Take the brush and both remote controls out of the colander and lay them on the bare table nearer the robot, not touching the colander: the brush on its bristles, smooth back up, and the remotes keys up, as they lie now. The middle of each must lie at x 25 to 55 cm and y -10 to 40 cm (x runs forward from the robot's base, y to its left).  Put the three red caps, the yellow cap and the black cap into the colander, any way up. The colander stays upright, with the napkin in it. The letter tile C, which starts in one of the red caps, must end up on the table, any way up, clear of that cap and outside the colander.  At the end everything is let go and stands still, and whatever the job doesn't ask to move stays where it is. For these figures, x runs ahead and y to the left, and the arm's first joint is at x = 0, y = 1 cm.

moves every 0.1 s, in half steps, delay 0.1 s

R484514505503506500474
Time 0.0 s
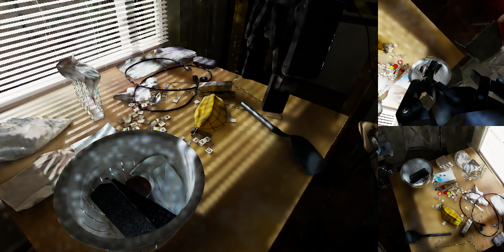C541 R519542314483597484503484401087e647455335

R468530507504512499474
R446548511506520501476
R428562514508526501486
R422560514508524501495
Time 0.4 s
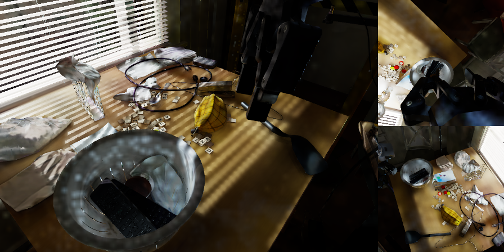C541 R516546315482597486498485401063e644455335

R416560511508528501500
R410558510508532501500
R414554510508532501500
R413558508508532501500
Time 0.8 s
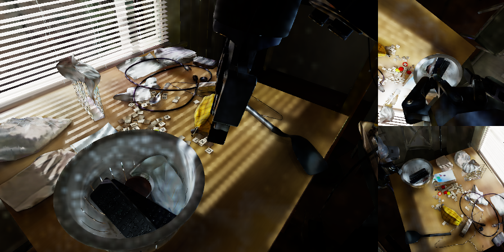C541 R507556317481598492485490402061e633456335

R410560508508534501500
R409560506508534501500
R406562506508534501500
R404564502508534501500
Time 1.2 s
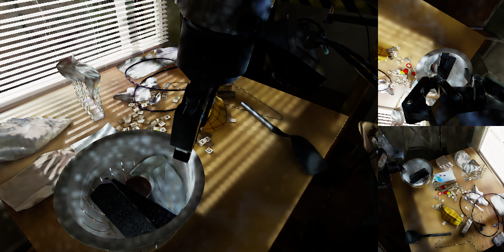C541 R498566319481598500470494405061e620459335

R403562501510534503500
R403564498510534503500
R400564498510536503500
R407560500510534503500
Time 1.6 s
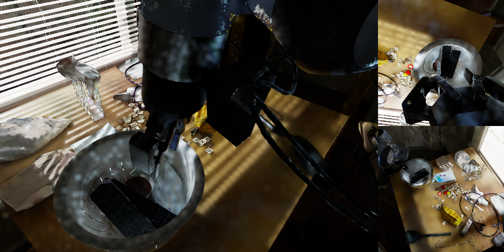C541 R487576320482598508455499411061e606465335

R407556500510532503500
R416552501508528501500
R423544501510524500500
R438530502507518500500
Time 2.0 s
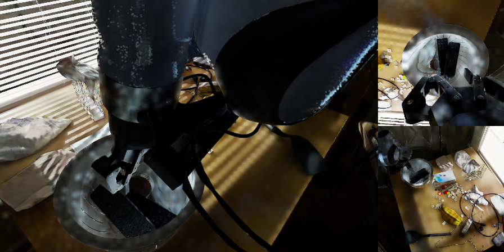C541 R477585320483598513443501418061e595472334

R446522501508516501500
R452516503508516501500
R458512504508514501500
R462510503507512500500
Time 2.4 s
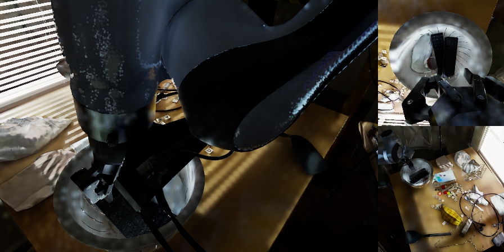C541 R471590319484597516438502422061e588478332

R467508503507510500500
R472504503507510500500
R474504502506510501500
R474504502506510501500
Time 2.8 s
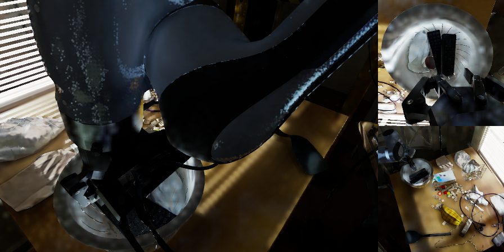C541 R468592319485597517435503424061e585482331

R474504502507510500500
R477502503507508500500
R481500502506506501500
R485498504506504501500
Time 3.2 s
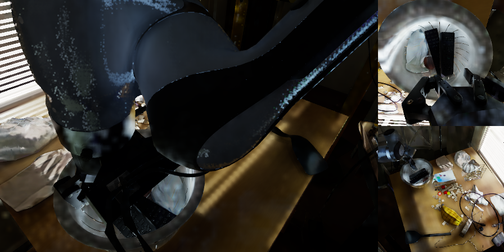C541 R466593319485597518433504426061e583484330

R488494504506504501500
R489492506506504501500
R491492504506504501500
R492494503
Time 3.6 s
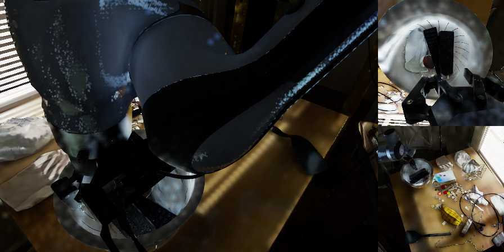C541 R465593319485597519432504427061e583485330

R496498501
hold
hold
hold
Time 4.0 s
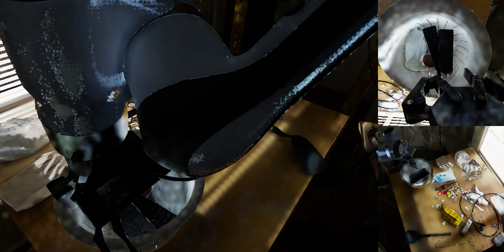C541 R464593319485597521431505427061e582485329

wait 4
R501520504500498500500
R503540510500496500500
R500566517498494501500
R499584521500490503500
